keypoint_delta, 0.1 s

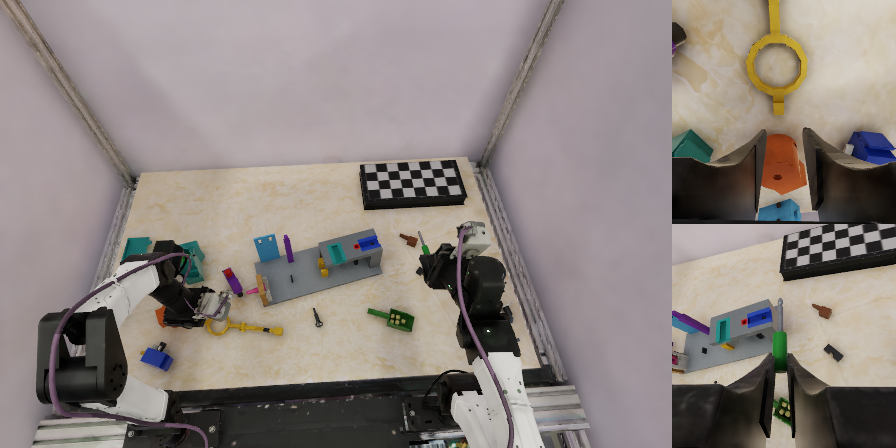R 202 756 426, -24 30 92, 94 31 15, 13. L -357 931 354, 29 96 -6, -14 -1 -99, 39. Camera 983, 0 83 56, 100 0 0

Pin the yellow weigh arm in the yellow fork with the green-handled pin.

R500500500513504502488496498 L504516507502501499502499508
